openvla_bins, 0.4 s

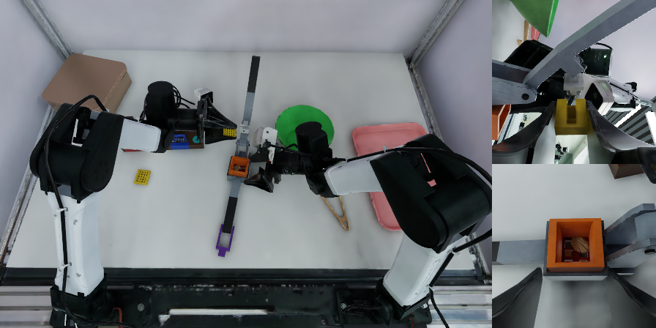R 10 13 753, -93 0 36, 17 -88 44, 58. L -36 -86 717, 100 1 10, 8 -71 -70, 27. Camera 715, 2 -44 -90

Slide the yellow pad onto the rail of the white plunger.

128 128 128 128 128 128 125 127 128 128 129 128 127 37
